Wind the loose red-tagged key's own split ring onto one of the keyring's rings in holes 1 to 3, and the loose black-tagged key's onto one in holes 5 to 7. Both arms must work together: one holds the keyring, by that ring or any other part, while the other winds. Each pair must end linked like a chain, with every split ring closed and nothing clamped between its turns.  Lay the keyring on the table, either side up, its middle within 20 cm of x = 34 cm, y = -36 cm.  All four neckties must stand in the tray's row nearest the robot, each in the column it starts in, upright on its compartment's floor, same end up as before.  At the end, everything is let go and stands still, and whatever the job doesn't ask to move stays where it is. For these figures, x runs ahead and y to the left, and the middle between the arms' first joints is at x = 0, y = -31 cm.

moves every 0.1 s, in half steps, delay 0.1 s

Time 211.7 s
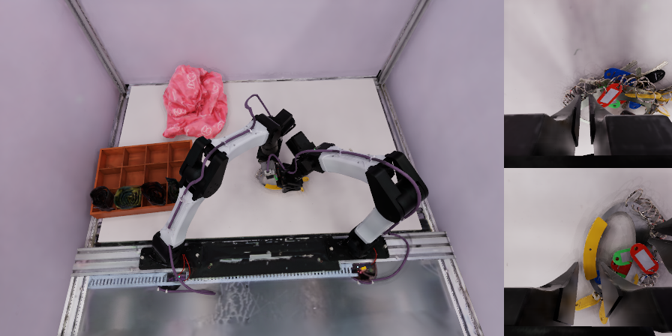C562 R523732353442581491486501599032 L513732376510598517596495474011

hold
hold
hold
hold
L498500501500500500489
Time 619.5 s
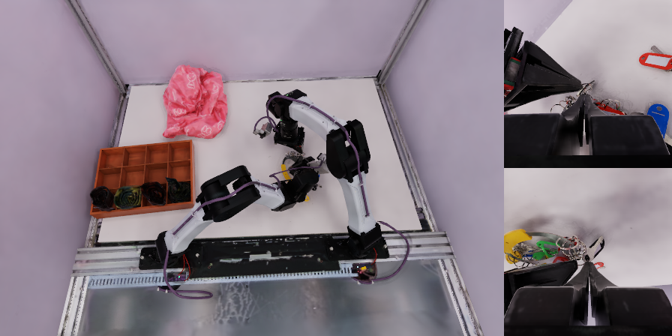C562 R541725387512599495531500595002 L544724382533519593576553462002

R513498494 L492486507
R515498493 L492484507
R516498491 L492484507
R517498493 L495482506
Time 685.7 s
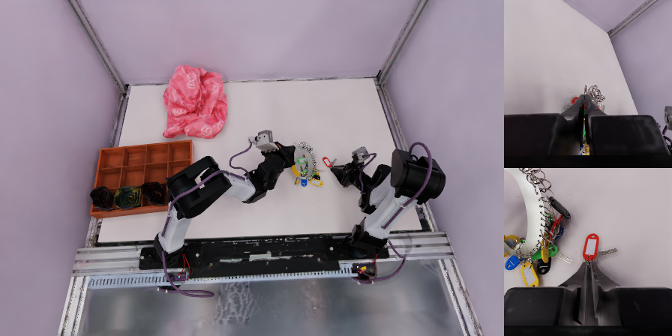C562 R572733375443523579582512556009 L532709385539512591569430480002

R504496499
R504494499
R502494499
R502494499
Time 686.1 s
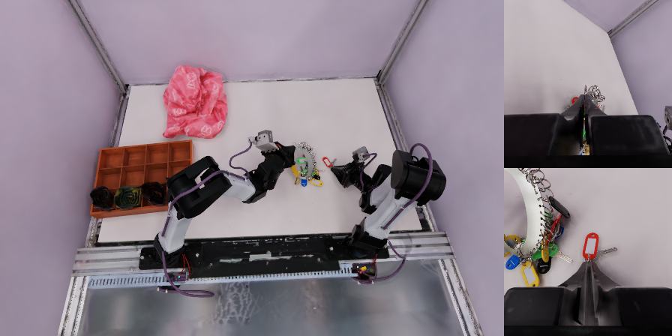C562 R573733375443524579582513555009 L532709385539512591569430480002

R502496501
R502494501
R501494502
R501494502
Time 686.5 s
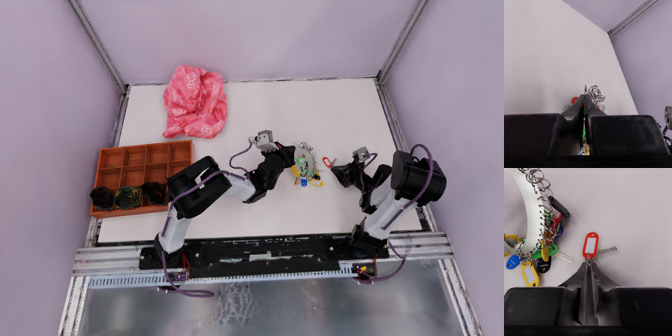C562 R573733375443524579582513555009 L532709385539512591569430480002

R501496502
R501496502
R501496502
R501496502
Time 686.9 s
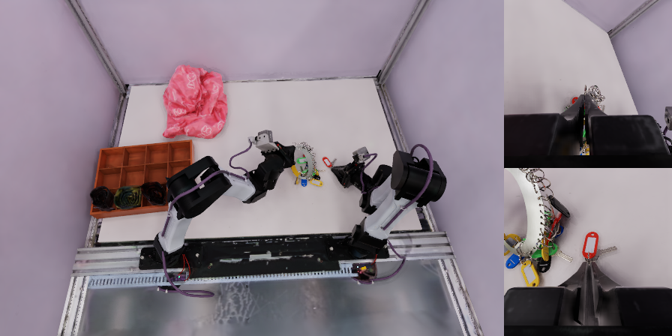C562 R573732374444524579582513555009 L532709385539512591569430480002

R499496504
R499496502
R499496504
R499494504
R499494504
R499494504
R499492504
R499492504
R502492506
R502492506
R502492506
R502492506
R501496504
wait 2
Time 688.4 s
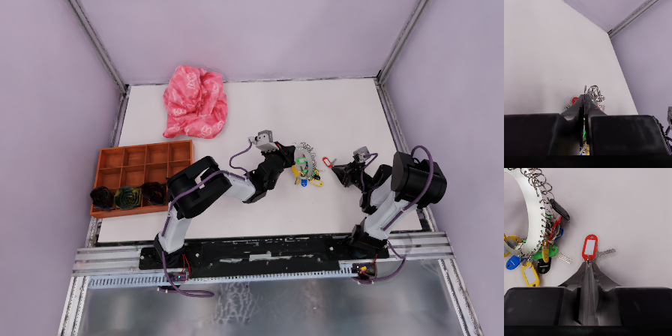C562 R573731375444523579583511555009 L532709385539512591569430480002

hold
hold
hold
hold
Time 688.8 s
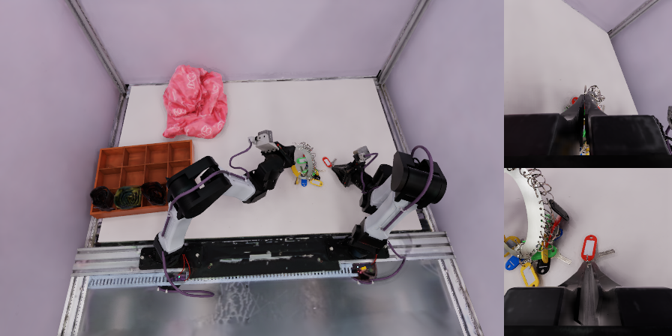C562 R573731375444523579583511555009 L532709385539512591569430480002

hold
hold
hold
R500502500500500500491
R500502500500500500491
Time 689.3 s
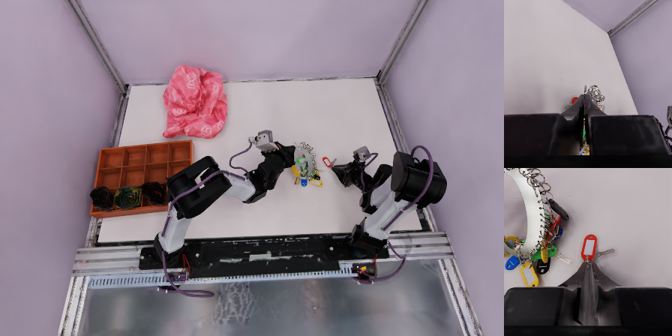C562 R573731375444523579583511555004 L532709385539512591569430480002

hold
hold
hold
hold
hold
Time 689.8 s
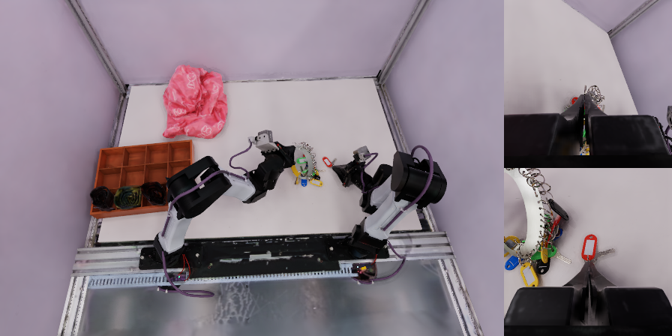C562 R573731375444523579583511555002 L532709385539512591569430480002

hold
hold
hold
R499500498
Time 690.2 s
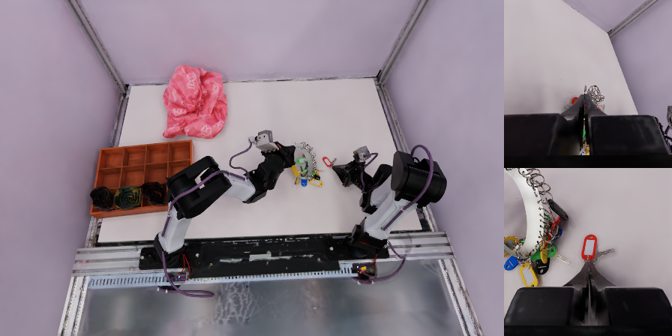C562 R573731375444523580583511555002 L532709385539512591569430480002

R499498498
R499496498
R498492499
R498490501
R498486501
R499482502
R497480503
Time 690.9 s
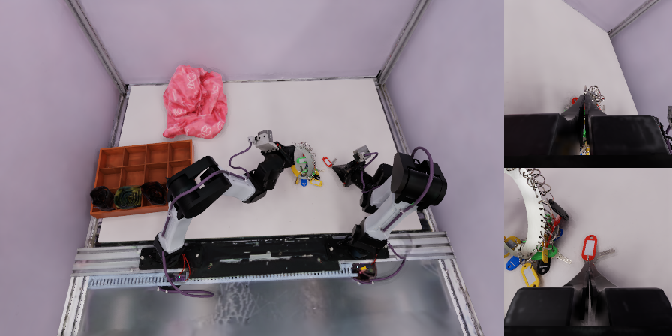C562 R573731375444524579583512555002 L532709385539512591569430480002

R495476506
R496474507
R495468510499496498499
R493462512499492498499
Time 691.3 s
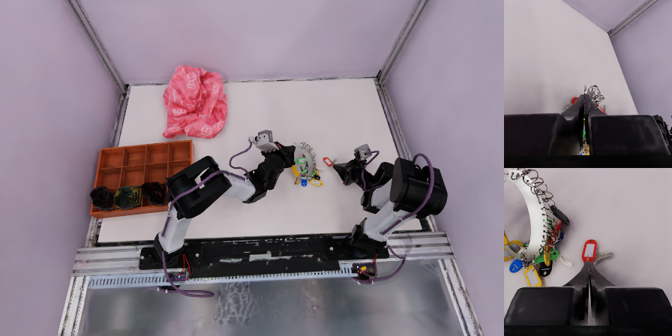C562 R573728376444523580583511555002 L532709385539512591569430480002

R491458513499490496499
R490460509497488497499
R487466504495488497499
R484466501493486498499
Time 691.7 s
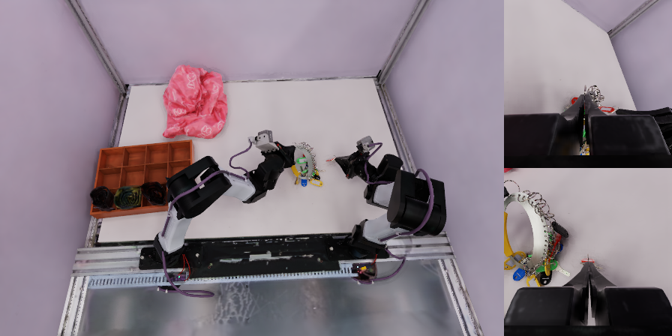C562 R574720379443523579582509556002 L532709385539512591569430480002

R482466501495484497499
R482460501497484497499
R483466507496480495499
R483472512496478495499
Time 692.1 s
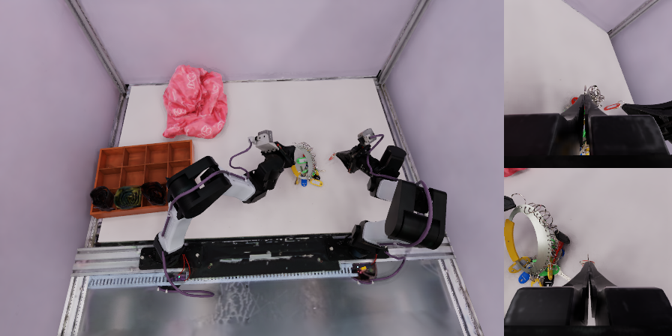C562 R573715381441526576580509559002 L532709385539512591569430480002

R483480520498472492499
R483490520498470492499
R481498520495468491499
R481498518495468491499
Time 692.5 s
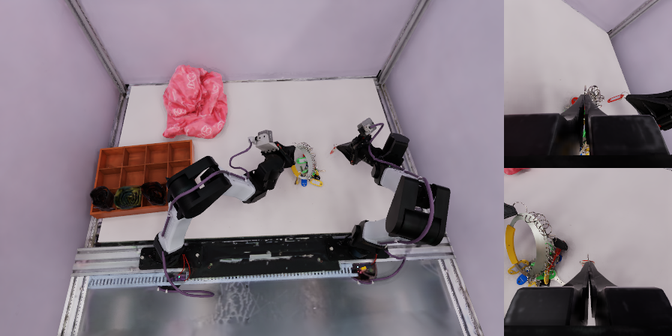C562 R574712387435529570575507566002 L532709385539512591569430480002

R481492518498468492499
R481492518498468492499
R481494514498468494499
R479494513498468494499
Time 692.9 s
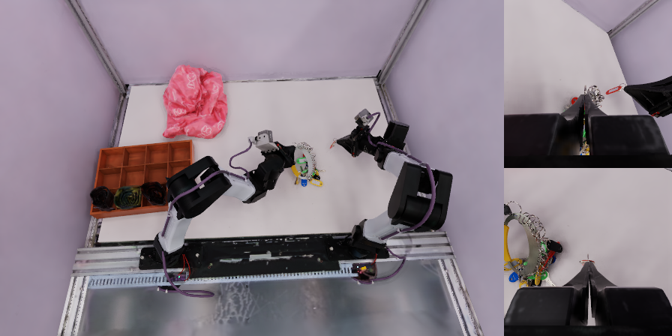C562 R574711393430534563568505573002 L532709385539512591569430480002

R478492511498470494499 L503502503
R478492511499470496499 L507502504
R478490511497470497499 L514502506
R480490508498470499499 L519504509
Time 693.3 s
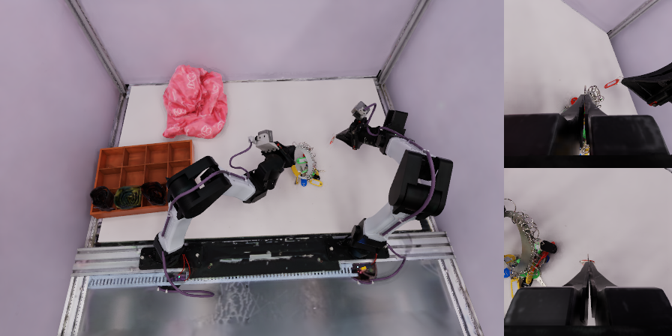C562 R574711398426538555561502580002 L533708385539511591568430480002

R479490506498472499499 L524512511
R478490503498472499499 L527524515
R476488503498472499499 L532536515495498506499
R476486505496472501499 L536550514494498508499
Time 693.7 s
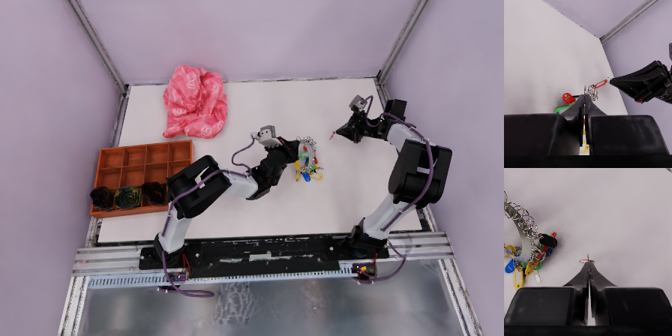C562 R574711402423542548553501585002 L537703388539507592565428478002

R478486505496474501499 L538558514493498511499
R478488503496474501499 L537560512493500511499
R467490489497476503499 L539558505493500511499
R459490481497478503499 L539558498493500511499
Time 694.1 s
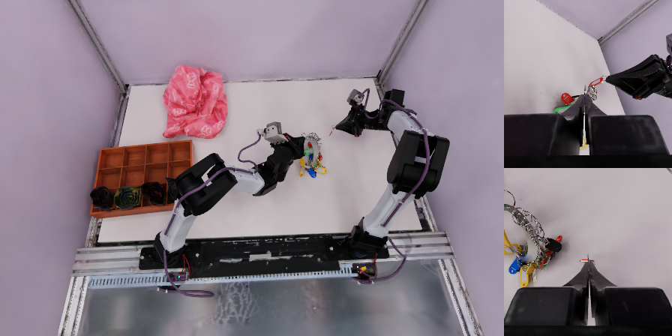C562 R574710407421546541546500589002 L541704392539507592565428478002

R449492472497480503499 L540558494493500511499
R448490474497482503499 L543560491493500511499
R449488478499484502499 L543562489493500512499
R451488477499484502499 L541564490491500513499
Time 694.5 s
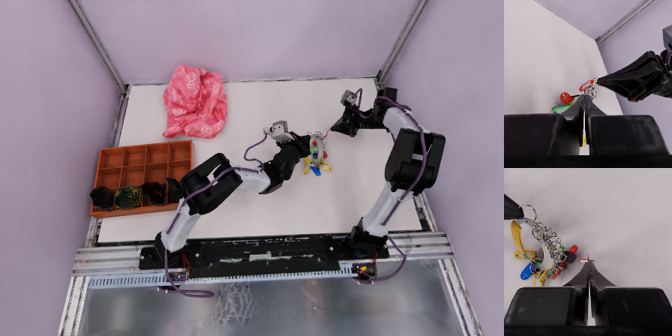C562 R567711404418547534539502592002 L547703392539506592565427477002

R454488479500486500499 L541566490491500513499
R458488477500486500499 L539566490491500513499
R466488479500490500499 L530568489491500513499
R473488479500492500499 L521568487491500513499
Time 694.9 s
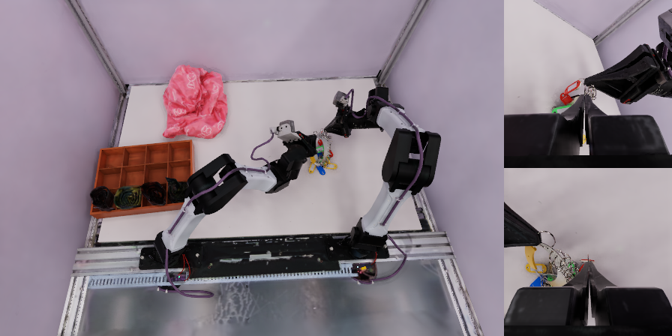C562 R562711403417548529534501594002 L552703393539506592565427477002

R474486477498492501499 L512566486491500513499
R476486476499492502499 L510566486491500513499
R472484471499494502499 L510566486491500513499
R471482467499494504499 L512566486491502511499
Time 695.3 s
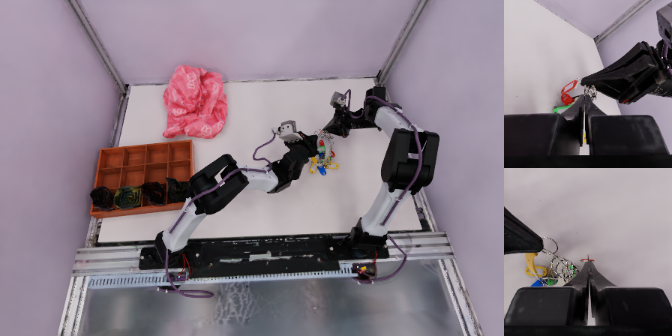C562 R562712403418549529534501594002 L552704393538507592566428478002

R468482464499494504499 L510562486493502511499
R469480459498494507499 L509548487492502509499
R473478466498494507499 L504526493495502506499
R482476476500496506499
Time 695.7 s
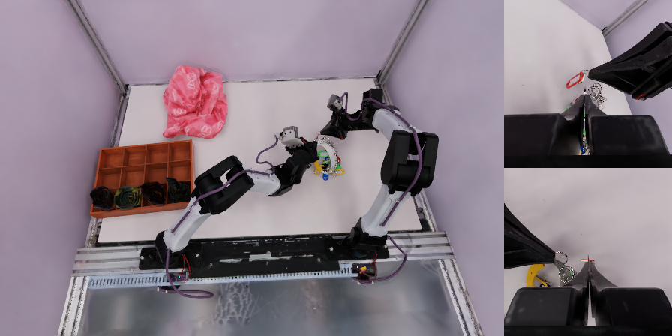C562 R559713400418550527532501595002 L553713391538513592570431481002

R486476481502496506499 L499490502
R487476483502496506499 L499488504
R486476481500496506499 L499488504
R486476481500496506499 L499488504
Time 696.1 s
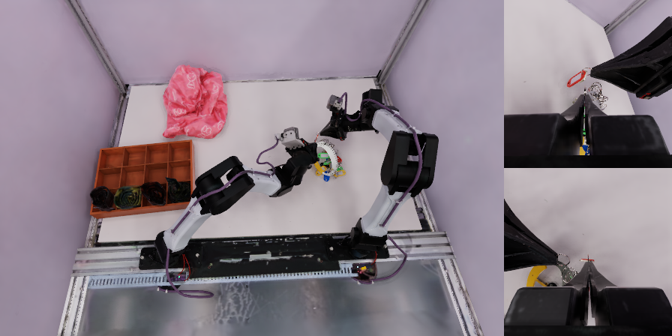C562 R559713400418550527532501595002 L553713391538513592570431481002

R487478483500496506499 L499488502
R487484485500498506499 L499488502
R490494488497498505499 L499490502
R493502492 L499490502
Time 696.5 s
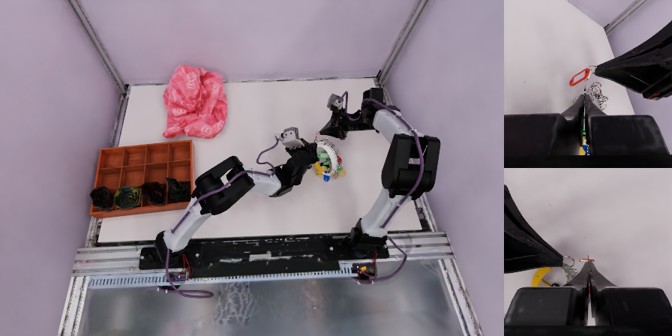C562 R558709398417548527531501595002 L553713391538513592570431481002

L499490502
L499490502
L499490502
R501504502 L499490502
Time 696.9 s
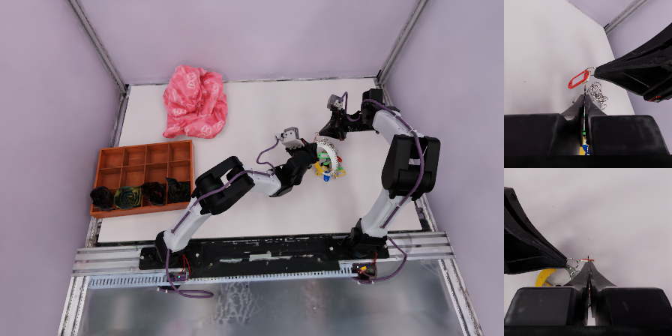C562 R557709398416547526531502595002 L553713391538513592570431481002

R501504502 L499490502
R501504502 L499490502
R501504502 L501490502
L500490500
R501504502 L500490500
L500490500
R502504501 L500492500
L500494500
L498496501
L497496503
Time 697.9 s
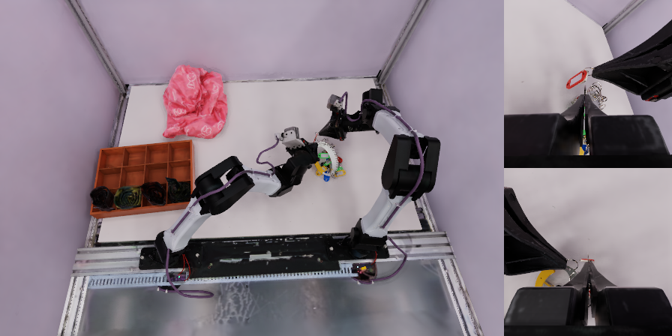C562 R557709398416547526531502595002 L554713390539513591569431480002

L497496503
hold
hold
hold
hold
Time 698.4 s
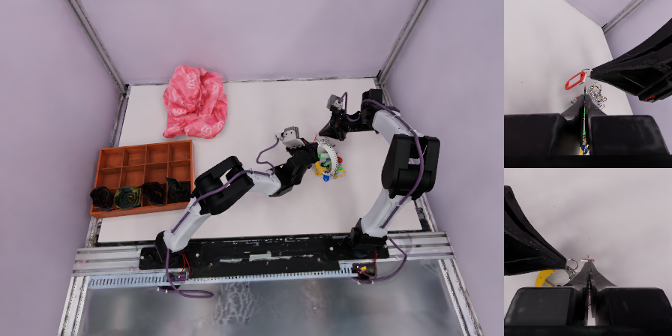C562 R557710398416548526531502595002 L554712390539512591569431480002

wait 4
R500500500
hold
R499502498
hold
R499504496
R499506496
R498508494
R496508495
R496506495
R498502499
hold
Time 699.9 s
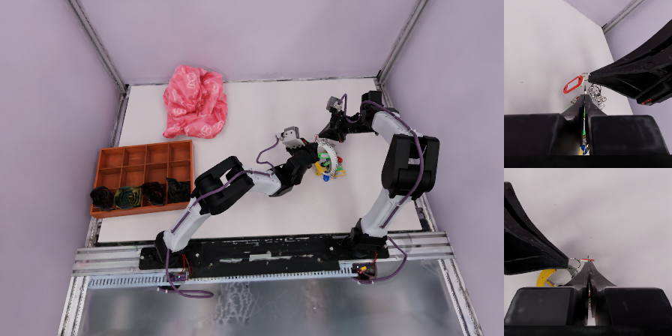C562 R557711397416548525531504595002 L554712390539512591569431480002

hold
hold
hold
R498496501
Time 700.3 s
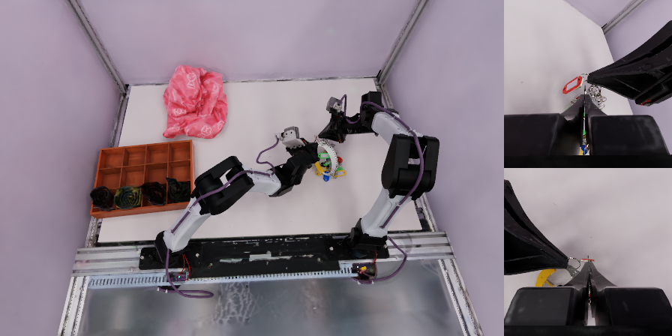C562 R557712397416548526531503595002 L554712390539512591569431480002

R498494501
R498494499
R498494499
R499494498
